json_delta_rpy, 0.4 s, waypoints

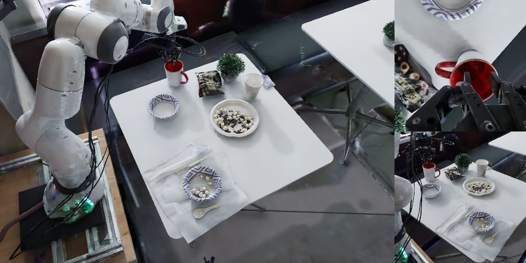R 484 448 152, 2 -5 -100, -67 74 -5, 34. Camera 219 -604 1115, 21 54 -82, 93 -36 0

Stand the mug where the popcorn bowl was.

{"arm": {"position": {"x": -0.8, "y": 31.3, "z": -11.0}, "rotation": {"roll": 0.7, "pitch": -1.1, "yaw": -0.3}}}
